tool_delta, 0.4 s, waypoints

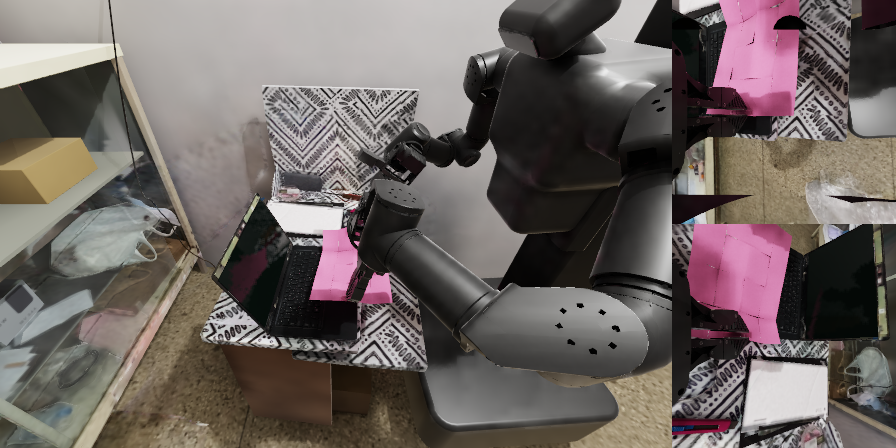R 64 555 716, -54 83 -10, -5 9 99, 9. L 40 558 429, -26 96 1, -7 -1 -100, 9. Camera 734, 0 62 78, 100 0 0

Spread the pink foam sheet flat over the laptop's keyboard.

R551481536501500500491 L444524518500500499491
